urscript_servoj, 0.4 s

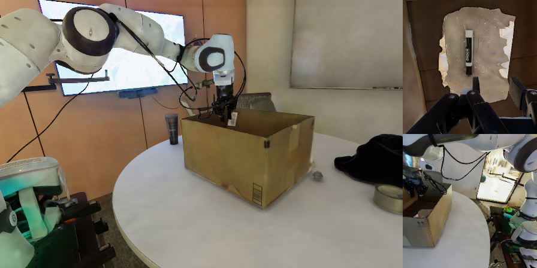R joints 21 49 -20 -60 23 114 87, 793 143 255, 13 11 -99, 99 4 13, 41. Camera 231 -545 462, 50 81 -30, 84 -54 -6
servoj([0.3608, 0.8535, -0.3567, -1.0471, 0.4049, 1.9901, 1.5209])
rq_move(136)

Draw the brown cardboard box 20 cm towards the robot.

servoj([0.4876, 0.4680, -0.4333, -1.4541, 0.2444, 1.9432, 1.4807])
rq_move(98)
